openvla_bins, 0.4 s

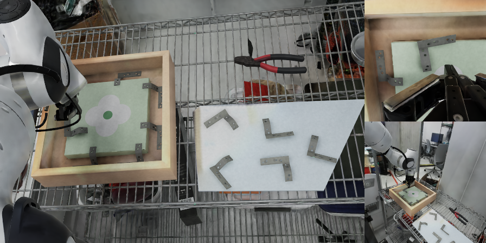R -247 -26 934, 5 44 90, -1 -90 44, 0. Camera 866, -16 -45 -88

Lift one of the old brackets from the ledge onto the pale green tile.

126 137 125 126 132 115 142
